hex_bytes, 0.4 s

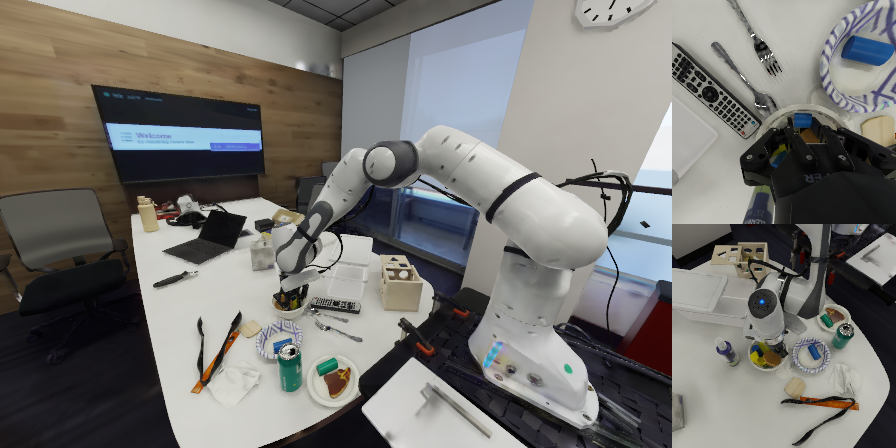R -147 613 724, 10 99 -5, -82 5 -57, 39. Camera 650, 1 34 94, 100 -2 0

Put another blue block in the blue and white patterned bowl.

8008008008008008008E2
